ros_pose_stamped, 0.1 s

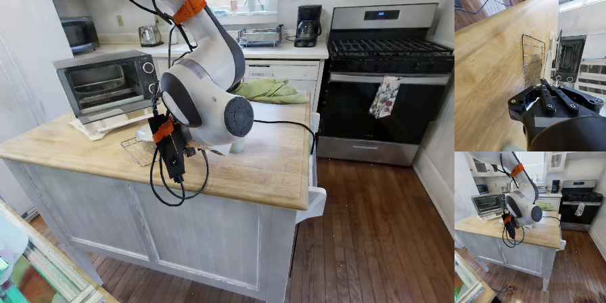R 455 -91 52, 30 83 -47, 17 44 88, 3. Camera 25 -564 383, 70 47 -53, 53 -85 -5
pose: {position: {x: 0.4552, y: -0.0912, z: 0.0521}, orientation: {x: 0.153, y: 0.844, z: 0.506, w: 0.089}}
gripper: {position: 0.0032}

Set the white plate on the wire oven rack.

pose: {position: {x: 0.4581, y: -0.0968, z: 0.0360}, orientation: {x: 0.151, y: 0.849, z: 0.499, w: 0.086}}
gripper: {position: 0.0000}
